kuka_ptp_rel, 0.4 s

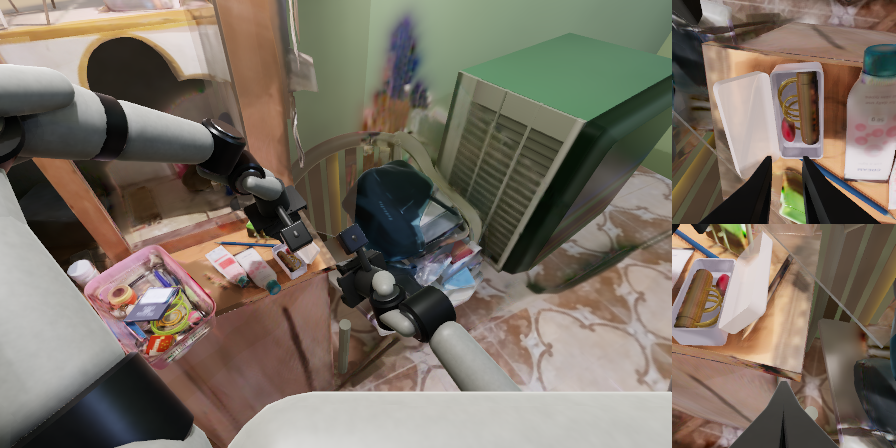R joints 17 18 -33 -122 -6 37 -8, 476 57 23, 67 54 -51, 63 -78 1, 0. L joints 50 157 57 -105 18 -22 -43, 513 167 82, 7 -10 -99, -52 84 -12, 19. Torso joints 637. Base. Camera 66 61 581, 69 1 -72, 0 -100 -1

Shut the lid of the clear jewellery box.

R: PTP_REL {A1 -3.35, A2 -5.80, A3 -0.61, A4 7.62, A5 -1.13, A6 -0.84, A7 -0.22}
L: PTP_REL {A1 -8.19, A2 -11.71, A3 -6.47, A4 -12.45, A5 -2.26, A6 2.96, A7 -1.04}
L: GRIP(18.2)
